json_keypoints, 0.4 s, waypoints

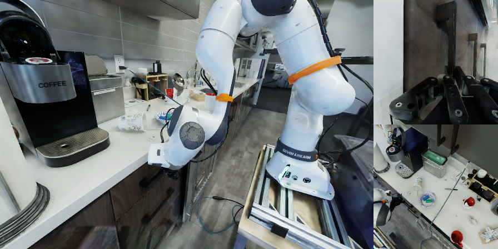R 432 258 -112, 53 -29 -80, -84 -3 -54, 13. Camera 103 649 334, 46 -79 -41, -84 -53 7
{"arm": {"points": [368.7, 292.8, -16.3, 445.7, 258.5, -103.2, 418.1, 257.6, -121.1]}}

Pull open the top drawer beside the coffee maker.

{"arm": {"points": [292.8, 291.7, -22.5, 364.4, 257.3, -113.0, 347.7, 256.8, -123.9]}}
